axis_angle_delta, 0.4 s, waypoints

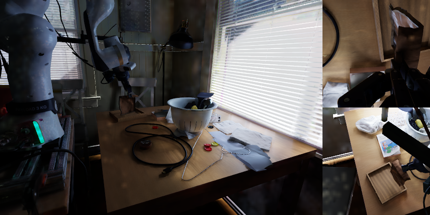R 409 341 162, 31 19 -93, -4 98 19, 9. Camera 148 -682 387, 41 87 -28, 91 -42 1

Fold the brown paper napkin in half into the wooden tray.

position: 0.3 0.7 0.8; rotation: 0.44 -0.86 0.27 1.2; gripper: 0.0
